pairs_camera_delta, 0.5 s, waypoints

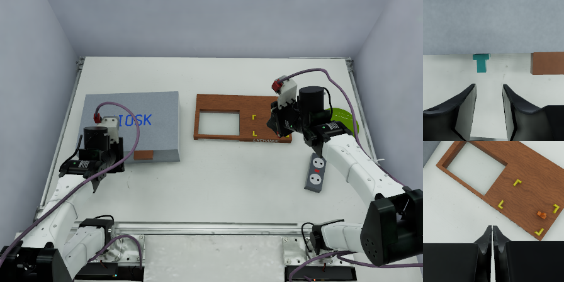R 177 -56 930, -49 -28 83, 83 -45 34, 0. L -301 62 953, -6 -19 98, 100 0 6, 33. Camera 976, 0 -49 -87

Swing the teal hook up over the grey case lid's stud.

R: position x=+0 y=+0 z=+0 | L: position x=-9 y=+0 z=+1 rotation rx=-0.2 ry=-2.3 rz=+0.1 grip=-1
